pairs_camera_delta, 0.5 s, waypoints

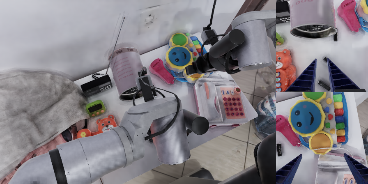R 236 -79 729, -10 7 99, 98 -18 11, 103. L 30 51 669, -12 -12 99, 96 -26 9, 26. Camera 746, 0 -37 -93

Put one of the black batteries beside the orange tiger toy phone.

R: position x=+0 y=+0 z=+0 rotation rx=+0.0 ry=+0.0 rz=+0.1 grip=+1 | L: position x=+41 y=-43 z=+71 rotation rx=+6.6 ry=+1.8 rz=+1.0 grip=+1
